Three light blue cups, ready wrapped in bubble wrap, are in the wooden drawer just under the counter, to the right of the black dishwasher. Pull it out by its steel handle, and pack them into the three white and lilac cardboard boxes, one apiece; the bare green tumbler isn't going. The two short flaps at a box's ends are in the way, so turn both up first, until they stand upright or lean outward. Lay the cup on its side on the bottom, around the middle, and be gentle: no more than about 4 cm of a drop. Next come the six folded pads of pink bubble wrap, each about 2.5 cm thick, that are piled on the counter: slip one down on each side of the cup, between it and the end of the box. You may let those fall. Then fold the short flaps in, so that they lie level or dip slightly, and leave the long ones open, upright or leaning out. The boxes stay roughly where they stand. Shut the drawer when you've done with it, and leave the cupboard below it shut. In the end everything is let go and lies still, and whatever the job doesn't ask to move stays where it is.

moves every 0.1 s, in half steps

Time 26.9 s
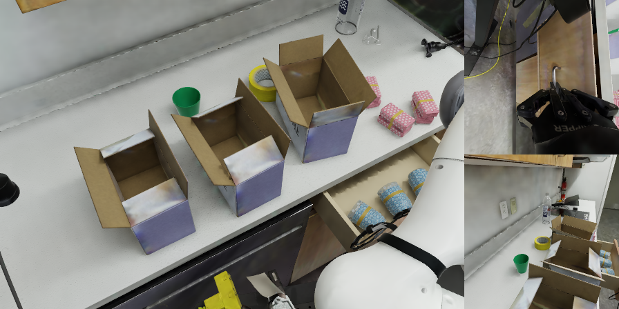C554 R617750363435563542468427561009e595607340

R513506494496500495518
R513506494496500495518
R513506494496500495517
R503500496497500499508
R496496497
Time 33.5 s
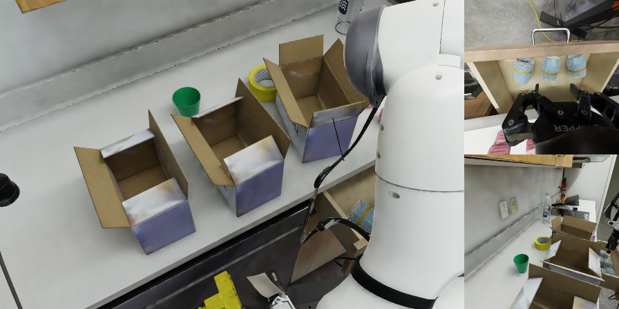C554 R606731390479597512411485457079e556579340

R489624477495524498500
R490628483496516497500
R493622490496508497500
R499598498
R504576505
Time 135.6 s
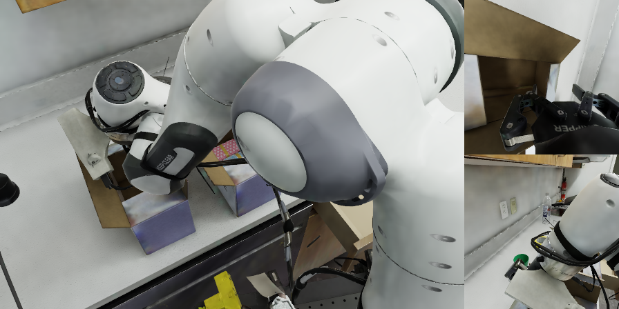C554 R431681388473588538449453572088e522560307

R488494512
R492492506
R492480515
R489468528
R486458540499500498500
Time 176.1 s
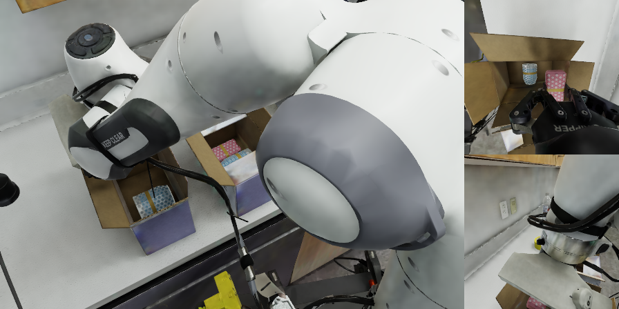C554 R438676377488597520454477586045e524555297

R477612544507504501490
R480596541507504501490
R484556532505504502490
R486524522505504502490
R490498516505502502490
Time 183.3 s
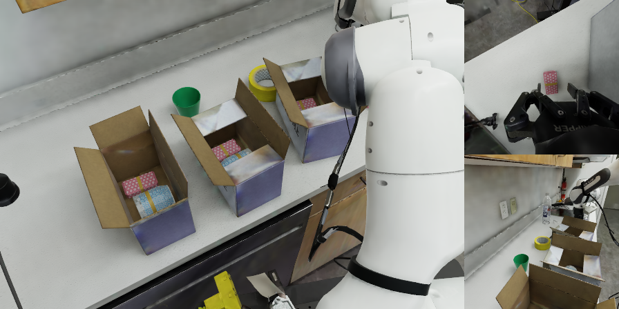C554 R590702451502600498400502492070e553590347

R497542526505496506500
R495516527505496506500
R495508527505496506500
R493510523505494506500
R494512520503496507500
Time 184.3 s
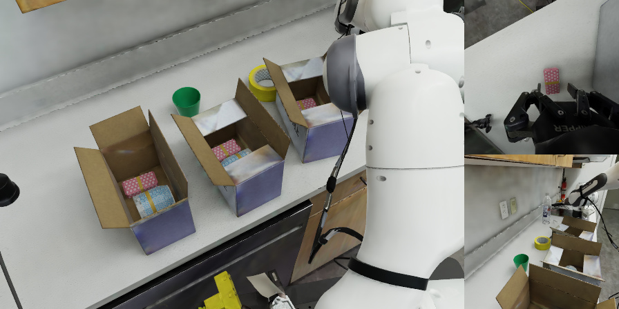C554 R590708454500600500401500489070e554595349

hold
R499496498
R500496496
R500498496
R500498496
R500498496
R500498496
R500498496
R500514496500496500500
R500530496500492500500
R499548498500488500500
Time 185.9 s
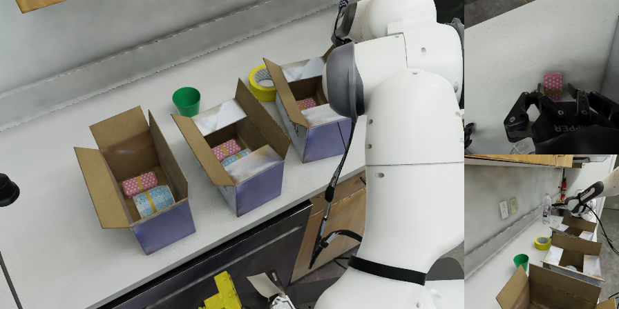C554 R589719453499600498402499481070e555600352

R506510517504496498500
R503502516
R502502514504498498460
R503504512504498498460
R502506510502498499460
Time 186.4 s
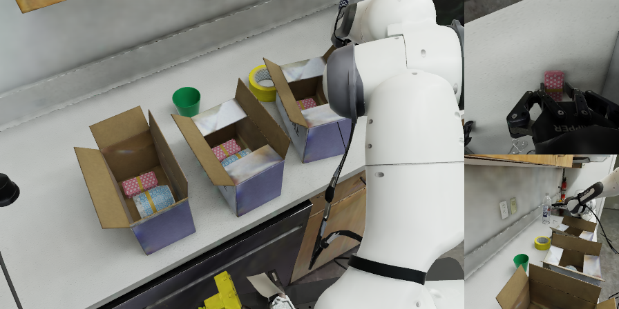C554 R589719454499600500402499480053e555601352

R503506505502498499460
R504506503502498499460
R503504501499500498460
R502504499499500498460
R502504499499500498460
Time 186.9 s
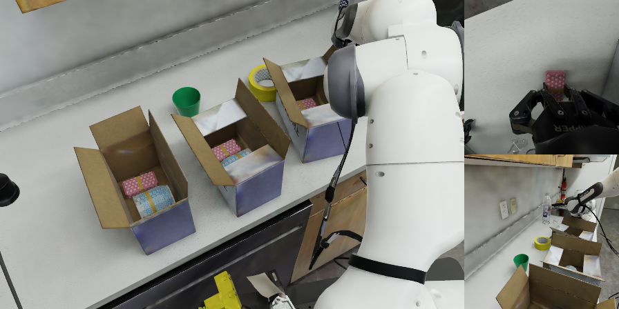C554 R589719455499600500402499479045e556602352

R501504497
R501504497
R501504497
R501504497
R501476497500510500490
R501446497500518500490
R501390497500534500490
R500336496500548500490
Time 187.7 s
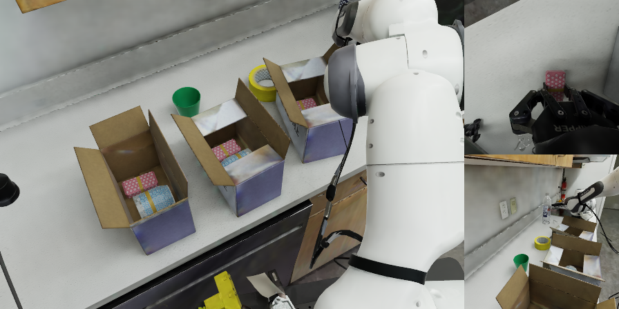C554 R590717456500600501401500485045e556601352

R495292489496556502490
R487270482495560503490
R481268474495562504490
R478276468495564504490
R447302445495562503490
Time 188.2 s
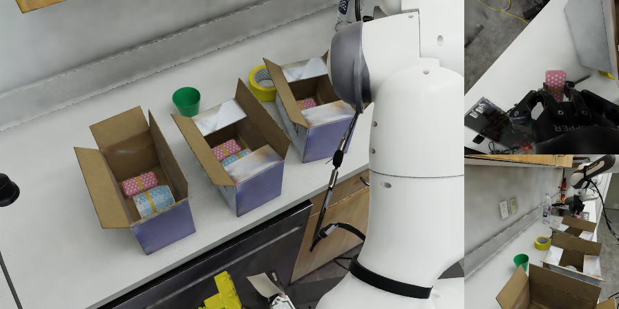C554 R591678458501600503403500524045e553586344

R417326424494560501490
R378378397494550501490
R347424369492540502490
R332462347490532502490
R330482337493528503490
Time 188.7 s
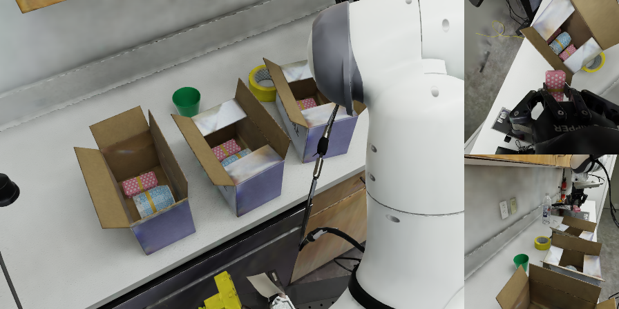C554 R569660446505600499413505549045e544570331

R335490335495526503490
R339490333495526504490
R343488333495526504490
R344488335498526505490
R343488338498524505490
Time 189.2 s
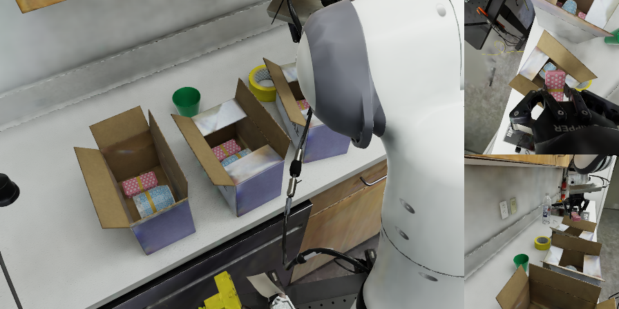C554 R541660427507600496421508560044e539559315

R344488340498524505490
R347488340497524504490
R350488343497524504490
R354490346497524504490
R354490348496524502490
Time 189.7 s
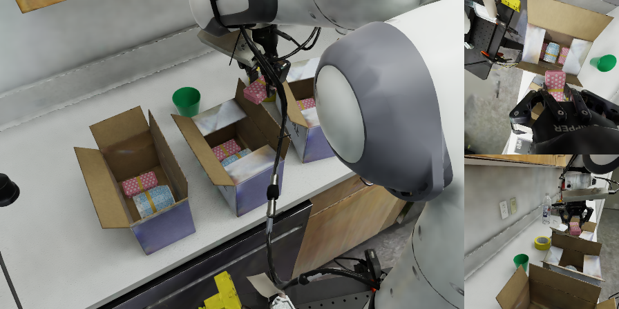C554 R507659402507600494431510571044e539553300

R358492351496524502490
R361490351496524500490
R363490352493526499490
R366490353493526499490
R368490353491526500490
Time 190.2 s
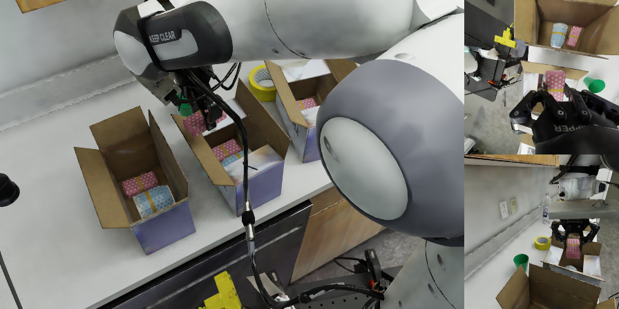C554 R476660381508599493441510580044e537551294

R367488351489526501490
R369490354488526499490
R370492358488526497490
R406526385488522497490
R438560412488516497490
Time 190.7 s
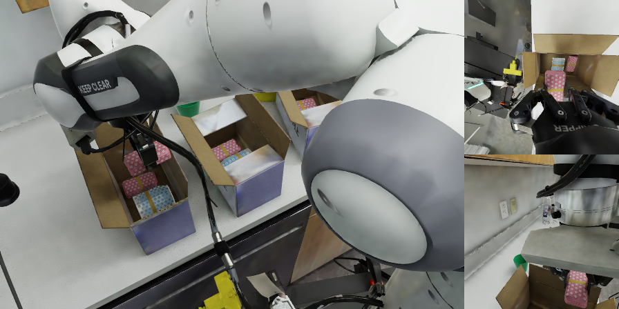C554 R451661359508599491450512586044e531552292

R479594441488512499490
R502616462491510500490
R515614466492508502490
R519602466494508501490
R516560468495506503490
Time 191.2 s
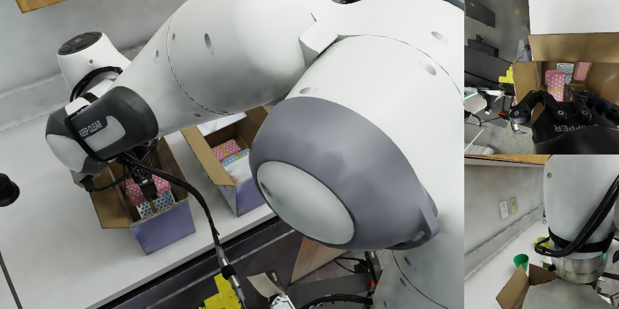C554 R450682355510599489453514587044e524555297

R513524472495506504490
R509498473495506504490
R508488474495506504490
R508486474495506504514
R508486474495506504512
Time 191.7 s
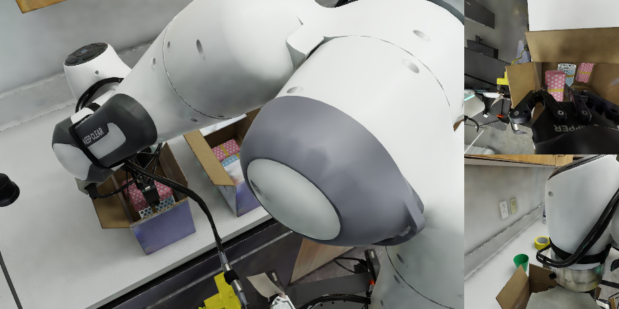C554 R450685354509599488454514587047e523556297

R510486475495504503512
R510488480496502502505
R509492487
R506496490
R503500496
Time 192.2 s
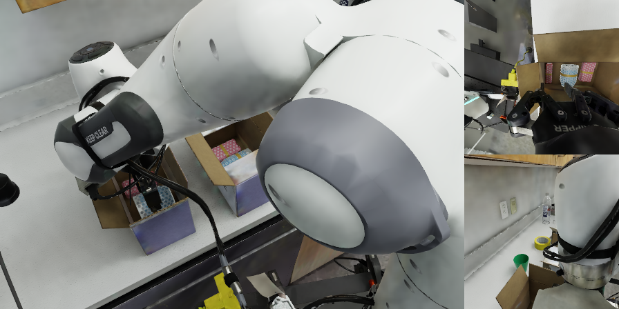C554 R451683351507599487455515588055e525555296

hold
hold
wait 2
R497476508
R496450511
R491398518
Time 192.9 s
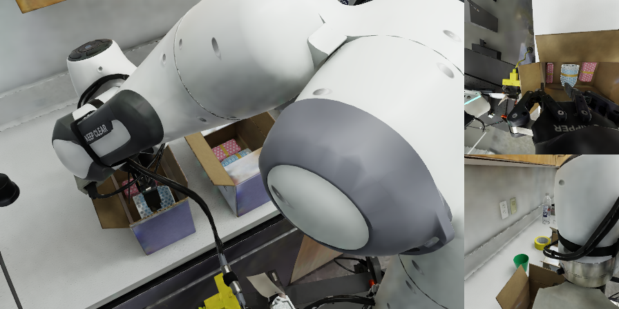C554 R451681351507599486455516588055e527554294

R488356526
R505364496512500506533
R525390464520500510533
R543440437527500509530
R555480421528500509521
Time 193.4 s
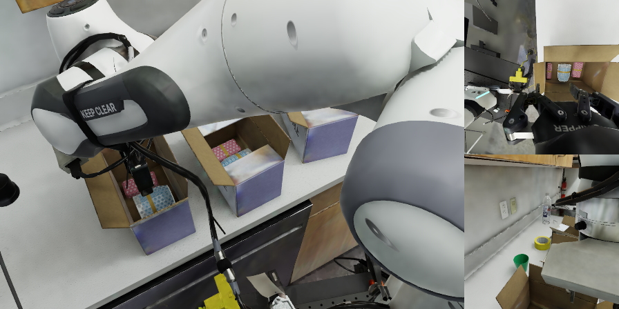C554 R451661347503600491454509588080e537550286

R543500442523502507513
R531506468518502505505
R517504494512502503500
R507502510510502502500
R502500514510502502500
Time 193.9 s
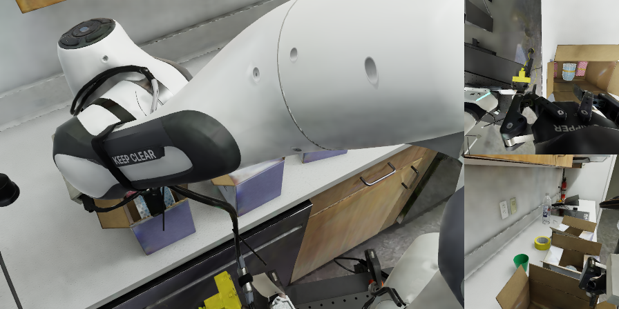C554 R456661340501600497453503588088e546548279

R501500515509502500500
R501500511507502501500
R501498506
hold
hold
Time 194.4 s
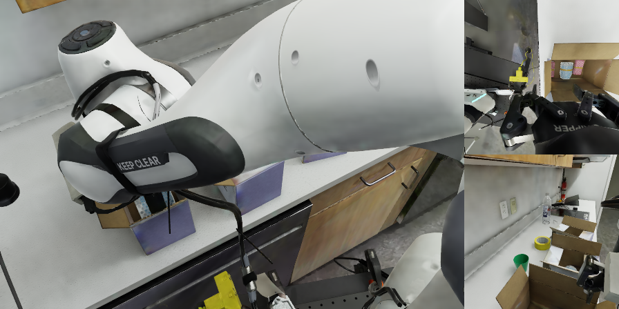C554 R456661342500600500454500589088e546548279

hold
hold
hold
hold
R501524497
R500548496
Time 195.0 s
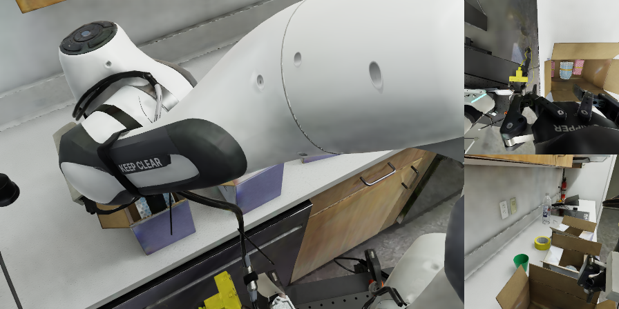C554 R456661342500600501454499589088e547548278

R500574496
R499594498
R487588519
R477578540
R463548566
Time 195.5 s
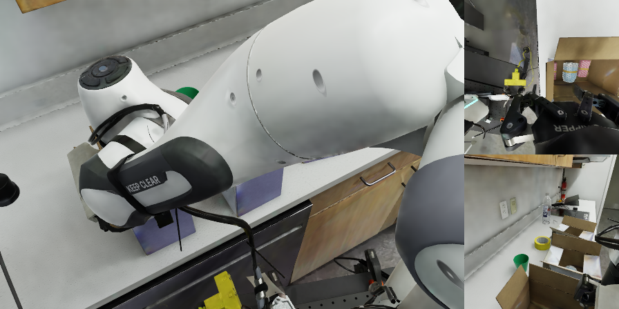C554 R456675343499600501455498589088e541549283

R452526585
R441516599
R437516605
R444534597496496497500
R451548588496496495500
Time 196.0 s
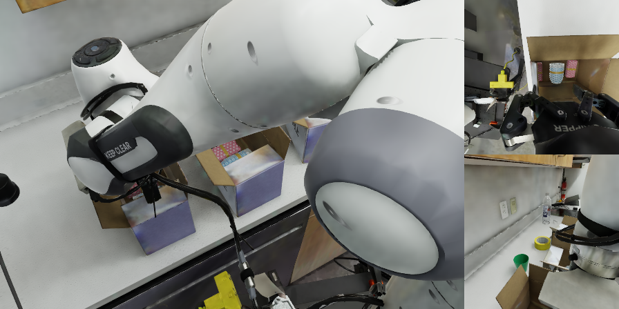C554 R449676356498600503456497590088e532551291

R461560567495496494500
R466564554496496495500
R473562537496496497500
R478558528496494497500
R483542521497494499500
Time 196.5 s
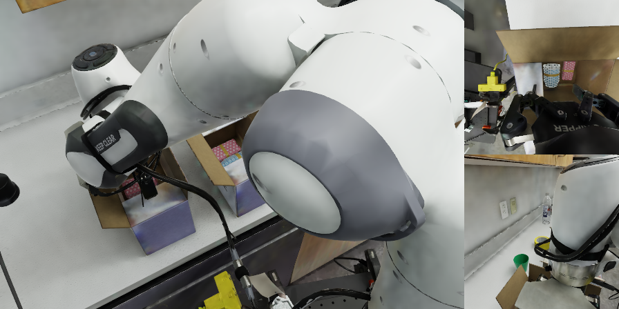C554 R445686363500600501456499590088e523556299

R486526518
R487516515
R489510514
R486482522500496500500
R482456528503496501500
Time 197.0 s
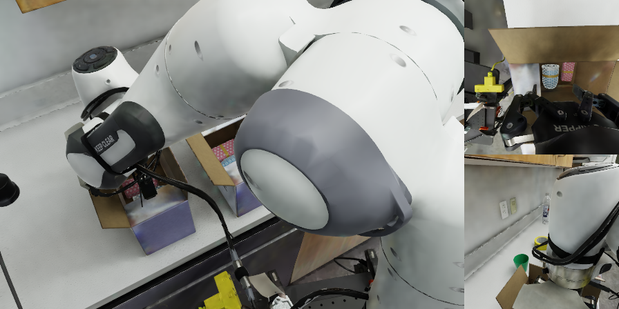C554 R444687365499600502456498590088e522557299

R478410542506498504500
R478370546510498502500
R473364564515496504500
R465374581518498505500
R457422600519498507500
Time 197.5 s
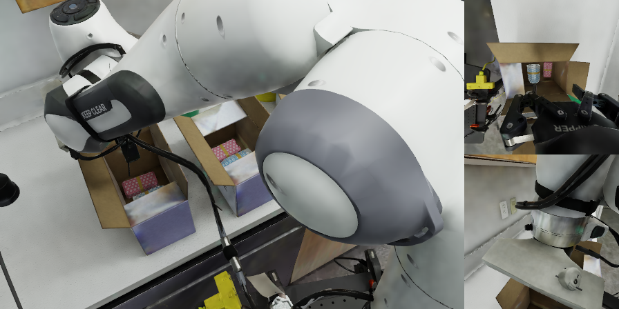C554 R437668375493599511455487588088e525555297

R449468617520500506500
R454524604515500504500
R457566587512500503500
R467598556506500499500
R476610534
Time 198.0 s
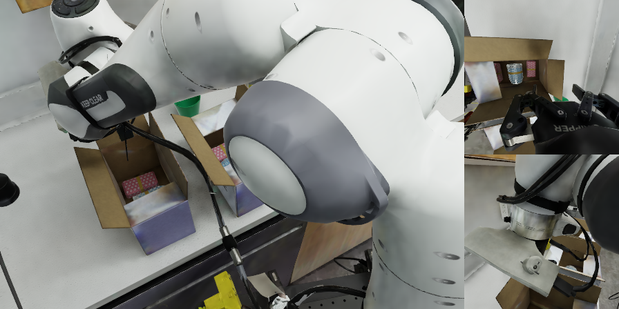C554 R431669391488597521456476586088e520559303

R494594501500500496500
R508572474497500495500
R524538444493502494500
R538512418490502494500
R547504402485502492500
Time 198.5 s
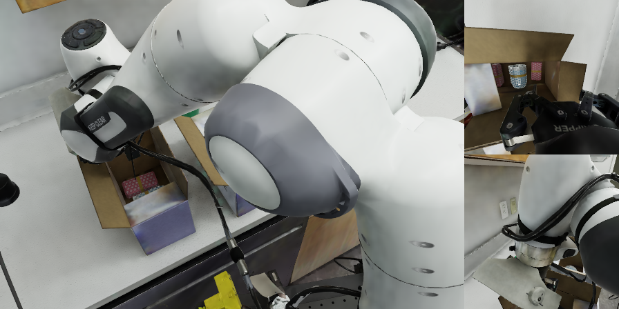C554 R433681386491598518455480587088e517561305

R555502392477502489500
R555516396471502485500
R549528408467502482500
R534538433473500486500
R523544456480498492500
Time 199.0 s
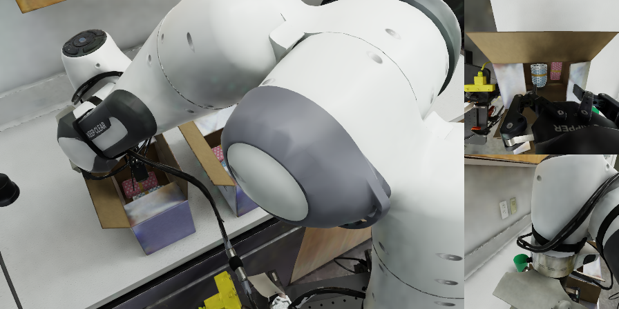C554 R440683373498600506455494589088e519559302

R513536472487498495500
R508526480489498496500
R504516485492498497500
R503510488493498499500
R501508488493498499500
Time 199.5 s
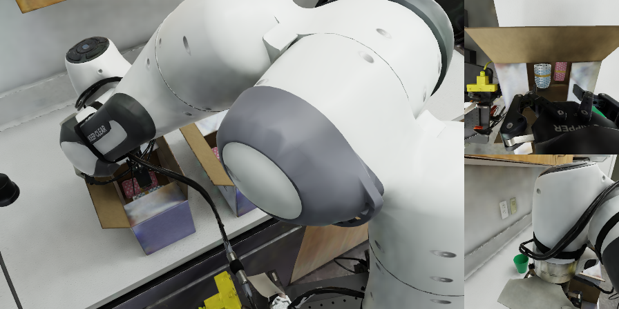C554 R441687371500600503455497589088e519559303

R503508488493498499500
R504506489493500499500
R501504493
hold
hold
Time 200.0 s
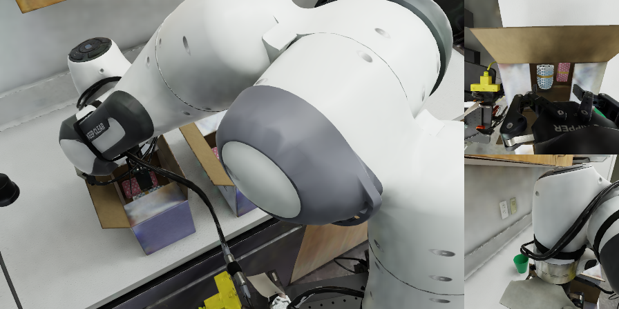C554 R442688369500600500455500589088e518560303

hold
hold
R497500504
R497500504
hold
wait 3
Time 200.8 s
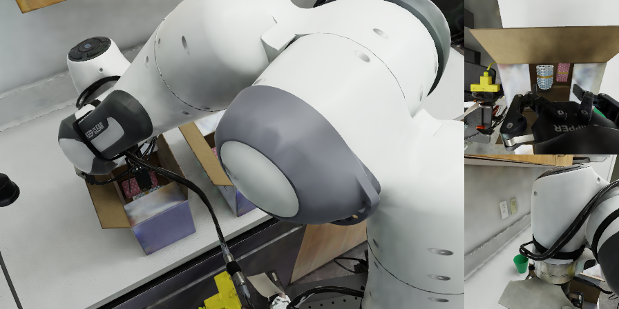C554 R442688369500600500455500589088e519560303

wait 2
R502470499
R503440496
R520398495
R538366491
R565348487
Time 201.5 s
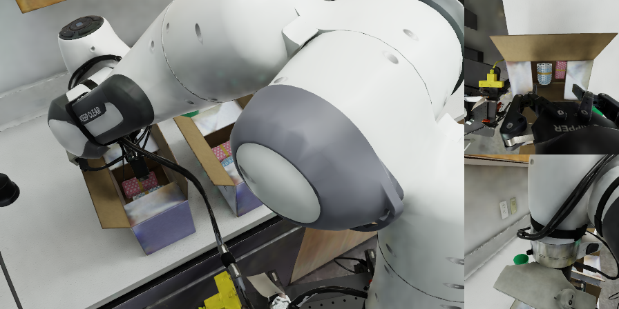C554 R443676370501600499455501589088e523557300

R588346485
R592368483
R588394480
R566440480
R544474481
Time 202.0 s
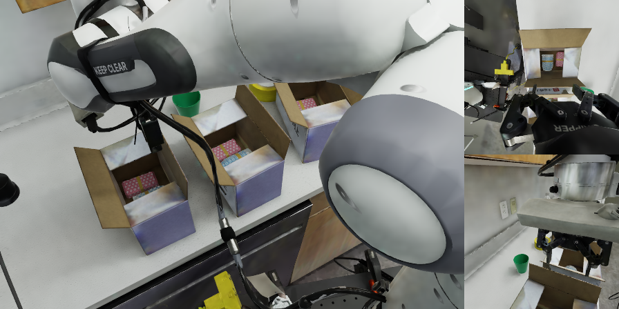C554 R453654370500600499455501589088e535551291

R528498484
R521508488
R518506491
R513502494
R508496498
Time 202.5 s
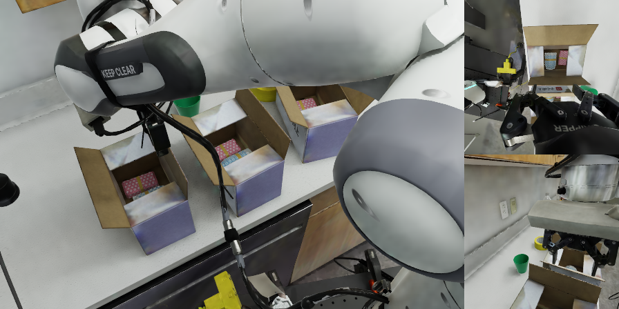C554 R457655367501600498455502589088e537550289

R503494501
R499496503
R497500504
R497502504
R497504504
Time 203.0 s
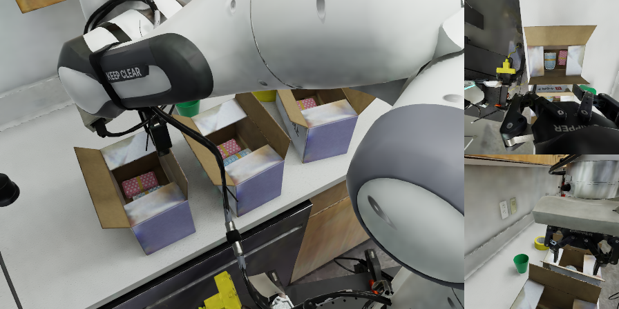C554 R457654367500600500455500589088e539550288

R498502505
R497502504
R497502504
R497502504
R497502504
R497502504
R497502504
R497502504
R497502504
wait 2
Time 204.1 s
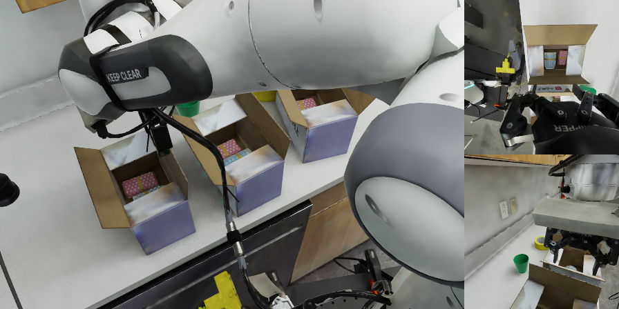C554 R457654367500600500454500589088e538550288

R496498502
R496496502
hold
hold
hold
